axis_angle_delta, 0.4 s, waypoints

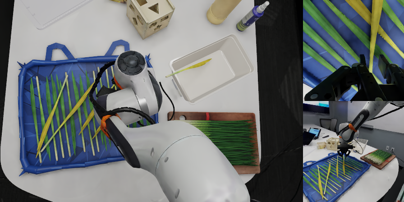R 610 171 38, -1 -1 -100, 60 80 -1, 27. Camera 435 198 853, 17 -15 -97, -1 -99 15

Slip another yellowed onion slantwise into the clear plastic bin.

position: 0.3 0.1 -1.6; rotation: 0.42 -0.90 0.09 0.5; gripper: 2.6
